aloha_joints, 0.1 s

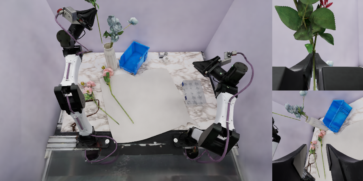R joints -27 66 58 2 -59 50, 342 -300 352, 85 52 -7, 25 -50 -83, 40. L joints 6 110 107 50 40 -24, 524 237 544, 59 -59 55, -62 -77 -17, 2. Camera -165 45 970, 49 -2 -87, -2 -100 1
[0.107, 1.911, 1.872, 0.869, 0.704, -0.417, 0.03, -0.476, 1.160, 1.005, 0.032, -1.025, 0.869, 0.47]

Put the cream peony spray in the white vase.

[0.150, 2.087, 2.024, 0.954, 0.675, -0.637, 0.00, -0.476, 1.160, 1.005, 0.032, -1.025, 0.869, 0.46]
